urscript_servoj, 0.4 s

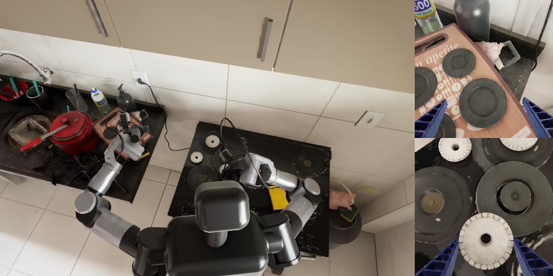R joints -48 -51 29 -133 -55 94 -52, 378 -107 67, 44 29 -85, 53 -85 -1, 68. L joints -65 74 -43 -92 49 62 37, 615 349 177, 79 13 -60, 17 -99 2, 99. Camera -141 22 1251, 52 -4 -85, -10 -99 -2
servoj([-0.8319, -0.8833, 0.5059, -2.3241, -0.9666, 1.6438, -0.9064]) # right
rq_move(87) # right
servoj([-1.1371, 1.2860, -0.7585, -1.6043, 0.8567, 1.0776, 0.6464]) # left
rq_move(11) # left

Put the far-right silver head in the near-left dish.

servoj([-1.0385, -0.6197, 0.7536, -2.1744, -0.8347, 1.6621, -0.8362]) # right
rq_move(125) # right
servoj([-1.1363, 1.2864, -0.7592, -1.6061, 0.8531, 1.0819, 0.6418]) # left
rq_move(10) # left
